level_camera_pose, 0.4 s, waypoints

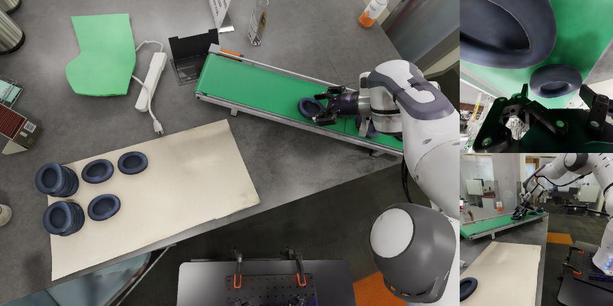R 357 718 421, -61 74 28, -42 0 -91, 88. Camera 818, 9 94 32, 100 -9 0
R589680355439574528458500409088

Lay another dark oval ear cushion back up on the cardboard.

R589680356440575529457500410088
